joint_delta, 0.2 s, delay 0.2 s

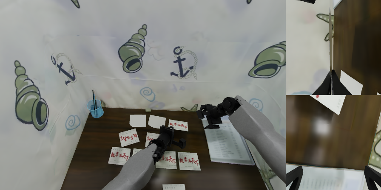R joints -18 -40 26 85 31 -4 73, 593 -288 94, 16 31 -94, 97 13 21, 90. L joints 5 16 -43 -91 -61 11 13, 544 -100 88, 77 -53 -36, -43 0 -91, 1. Torso joints -231. Base. Camera 160 60 808, 66 0 -75, 1 -100 0

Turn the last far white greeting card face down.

R500500500500500500500499 L498490502504652488474499 B500500500
